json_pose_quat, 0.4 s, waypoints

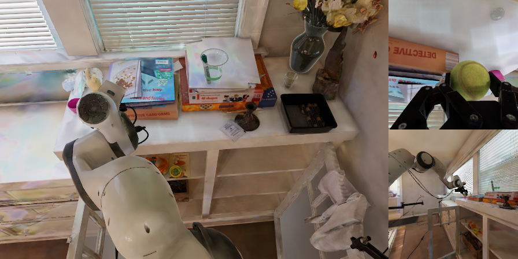R 869 97 465, 65 3 -76, -6 100 -1, 63. Camera 229 1 1135, 56 -21 -80, -33 -94 1
{"arm": {"position": [0.869, 0.097, 0.465], "rotation": [0.347, -0.029, 0.937, 0.008], "gripper": 0.063}}

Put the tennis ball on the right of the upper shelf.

{"arm": {"position": [0.805, 0.085, 0.459], "rotation": [0.341, -0.031, 0.940, 0.011], "gripper": 0.023}}
